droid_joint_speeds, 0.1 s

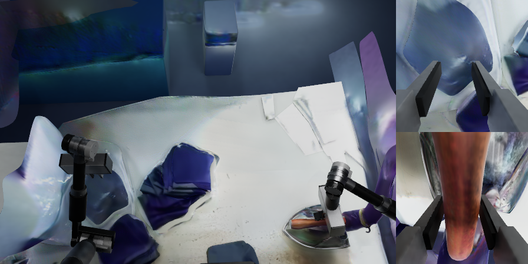R joints 155 -38 -153 -117 81 121 -31, 280 -436 101, -16 -26 -95, 98 1 -17, 30. L joints -118 -88 103 -113 -11 140 -18, 468 415 170, 0 0 -100, -3 -100 0, 27. Camera 57 46 1337, 44 -1 -90, -4 -100 -1

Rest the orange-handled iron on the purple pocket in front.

[0.15, -0.03, 0.17, -0.06, 0.24, 0.25, 0.13, 1.00, 0.00, 0.00, 0.00, 0.00, 0.00, 0.00, 0.00, 0.67]
